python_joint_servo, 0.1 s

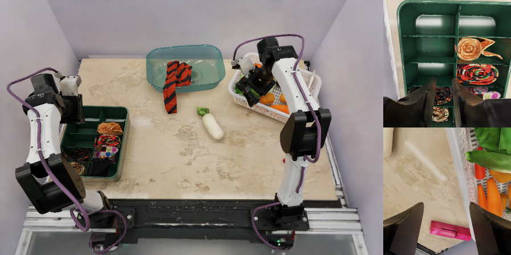R joints 8 118 117 -75 -10 -40, 417 -234 174, 19 21 -96, 75 -66 0, 67. L joints 23 83 72 -49 11 19, 314 412 177, 51 0 -86, 0 -100 0, 24. Camera -154 6 977, 48 0 -88, 1 -100 0
right.servo_j([0.143, 2.062, 2.041, -1.311, -0.182, -0.691])
right.gripper.move(0.067)
left.servo_j([0.398, 1.456, 1.252, -0.856, 0.201, 0.340])
left.gripper.move(0.024)

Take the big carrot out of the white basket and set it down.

right.servo_j([0.033, 2.115, 2.102, -1.359, -0.295, -0.932])
right.gripper.move(0.068)
